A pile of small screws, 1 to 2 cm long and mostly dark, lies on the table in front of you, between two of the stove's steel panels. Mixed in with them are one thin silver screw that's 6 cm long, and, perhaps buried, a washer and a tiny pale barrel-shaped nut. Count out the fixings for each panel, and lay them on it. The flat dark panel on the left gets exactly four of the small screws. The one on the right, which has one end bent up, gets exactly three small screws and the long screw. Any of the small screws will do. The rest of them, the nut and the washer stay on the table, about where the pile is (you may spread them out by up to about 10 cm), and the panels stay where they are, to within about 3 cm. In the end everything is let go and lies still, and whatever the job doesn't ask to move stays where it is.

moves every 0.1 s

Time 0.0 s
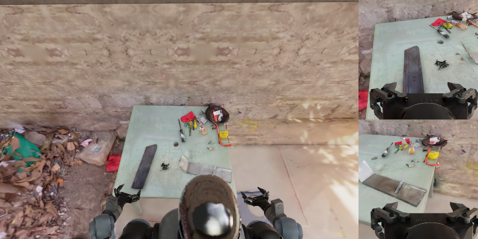C550 R596770345480559578598504522104e590720198 L431770353523558578596502470103e440734209

L507506508496505504460
L515513516492510508460
L519513523492513510460
L519515522491513509460e375436547
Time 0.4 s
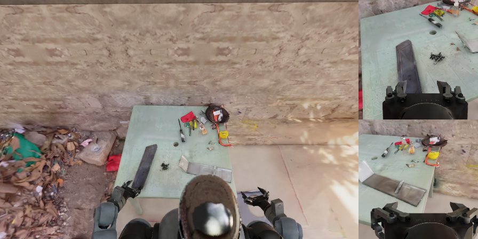C550 R596770345480559578598504522104e590720198 L436774360526567569590508458058e419730220

L519518520490513510460e366410569
L519526516487514512460e392412592
L519524516488514512474
L516520519490513511487
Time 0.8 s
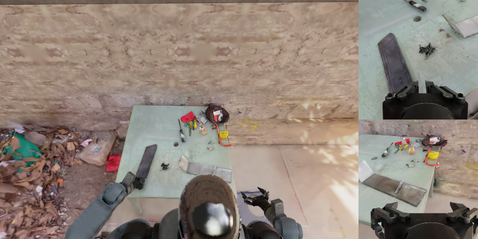C550 R596770345480559578598504522104e590720198 L445782368528581552579511440013e379701251

L515518521491513511500
L513516524491512511500e511359657
L511517526490513512500e535359659
L511519532488515515500e556353671
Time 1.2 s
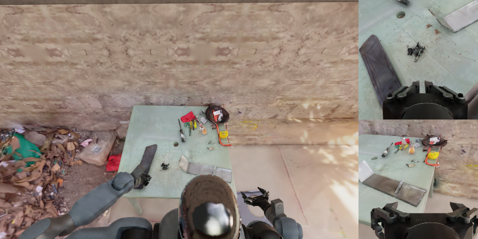C550 R596770345480559578598504522104e590720198 L454787372530585542571509430011e374693276

L509522538486518520500e576344687
L505525545484522525500e597335700
L495527553483526532500e618325709
L480527561483529539500e639316710
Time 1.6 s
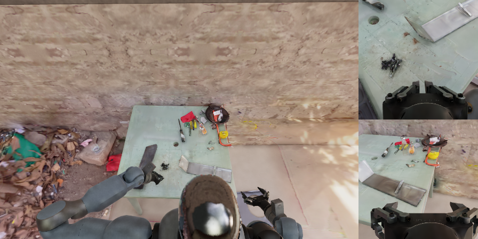C550 R596770345480559578598504522104e590720198 L476793372542586528563495422011e378697296

L453519563489525542500e637307687
L425509565495520543500e630302656
L402499568500513541500e620308620
L386491570505506538500e607324585
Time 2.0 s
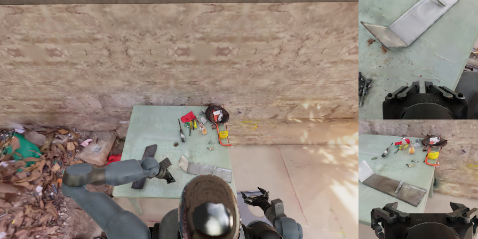C550 R596770345480559578598504522104e590720198 L490802370539592508543489411011e394681329

L378484574509500534500e588351551
L386478572511496528500e565387523
L421476556509495518500e539432505
L472488522504498506500
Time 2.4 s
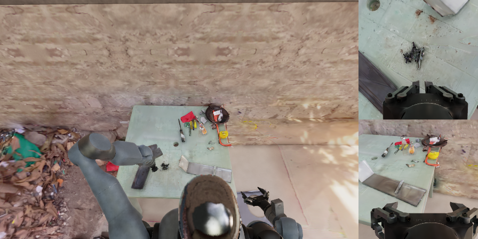C550 R596770345480559578598504522104e590720198 L460797388512598516546509411011e415648341

L505507505496505503500
L510512509494508505500
L511511517496508506500e542504523
L504507511498504504500e531499514
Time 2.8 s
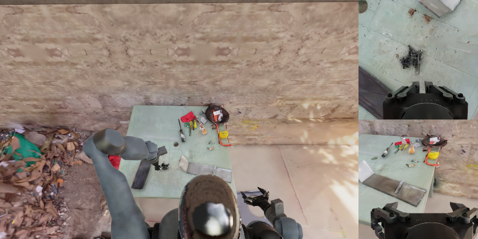C550 R596770345480559578598504522104e590720198 L463800391508599508537505407011e425649348

L503506508498503503500
L501508506497503503500
L503508507497504503500
L503506506498503503500e520504508
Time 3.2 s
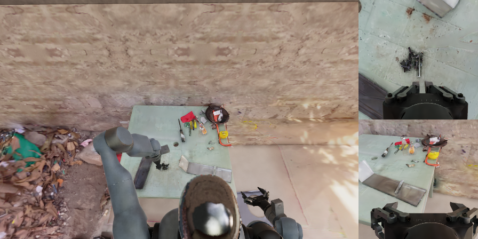C550 R596770345480559578598504522104e590720198 L464803392504600503533502405011e432650352

L503505506498502502500e519503507
L502505504498503502500
L500506505499502502500
L502505504499503502500
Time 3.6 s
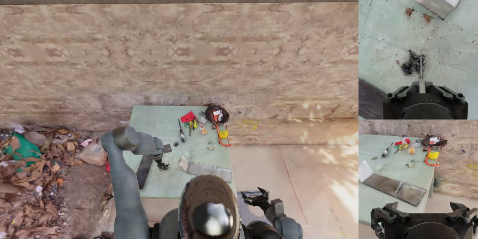C550 R596770345480559578598504522104e590720198 L465805394501600501529500404011e438652354

L502504503
L501502502
hold
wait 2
L503506500499500501500
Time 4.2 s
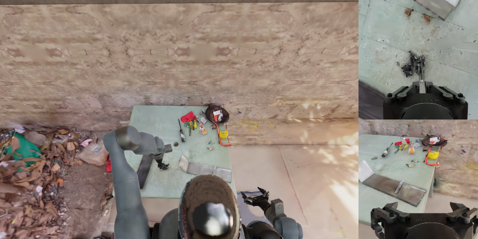C550 R596770345480559578598504522104e590720198 L466806395500600500528500404011e439653355

L506511501
L506513500
L501513501
L500511501
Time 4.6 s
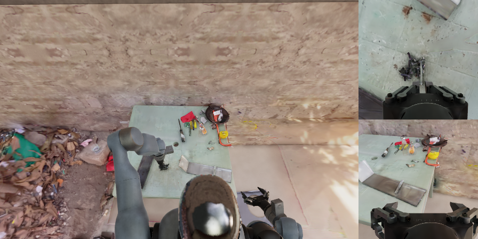C550 R596770345480559578598504522104e590720198 L467811394500600499528500404011e441657356

L501509501
L502506501
L502504501
L502502501500500499489
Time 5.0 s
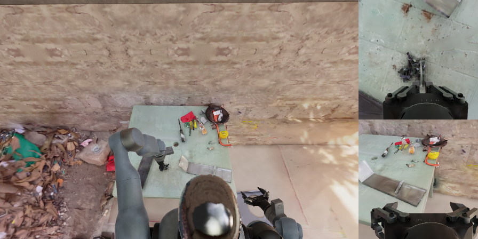C550 R596770345480559578598504522104e590720198 L467813395500600499528500404009e442659357

L502500501500500499489
L501500501500500500495
hold
hold
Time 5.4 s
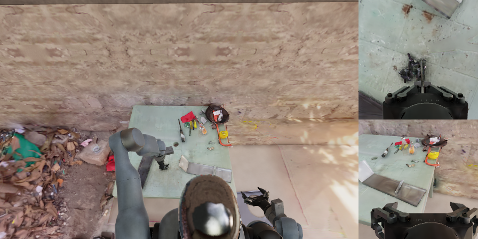C550 R596770345480559578598504522104e590720198 L467813395500600499528500404005e441659357

hold
L501497500
L500494500
L503483500503498498496e487487494
L506475500505496496496
L513462497503497497496
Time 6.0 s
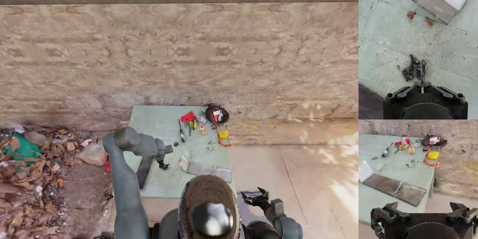C550 R596770345480559578598504522104e590720198 L468808396502600503531503405005e438655355

L520454496
L516468500
L505489500
L498501496
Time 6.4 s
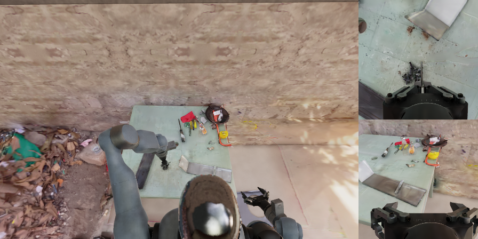C550 R596770345480559578598504522104e590720198 L473796395503600504531503405005e438646352

L498500498
hold
hold
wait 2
L512494499500499500496
